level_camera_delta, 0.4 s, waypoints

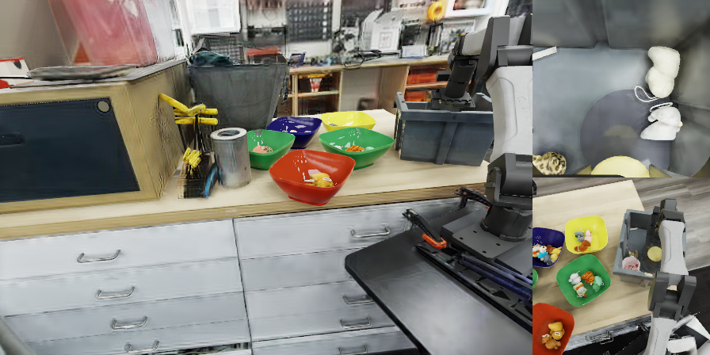R 606 302 873, 11 95 31, 94 0 -34, 63. Camera 386, -3 48 88, 100 6 0

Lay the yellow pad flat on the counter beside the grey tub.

R466365429512453483498
